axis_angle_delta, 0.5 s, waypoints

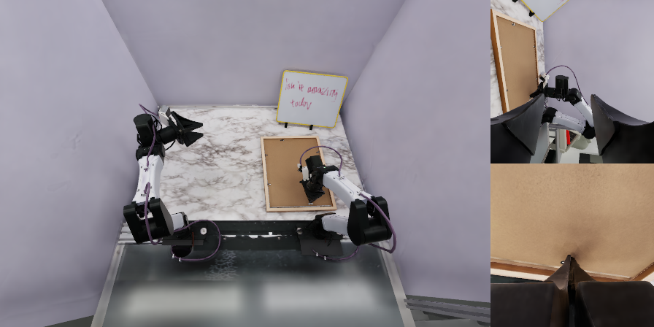R 147 -280 25, 8 2 -100, 29 -96 0, 0. L 328 214 326, 61 -78 -12, 2 -13 99, 60. Camera -187 38 959, 49 -1 -87, 0 -100 1

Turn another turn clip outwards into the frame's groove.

right position: -0.6 -0.4 0.0; rotation: 0.02 0.09 -1.00 19.6
left position: 0.0 0.0 0.0; rotation: -0.73 0.60 -0.32 0.1; gripper: 6.0
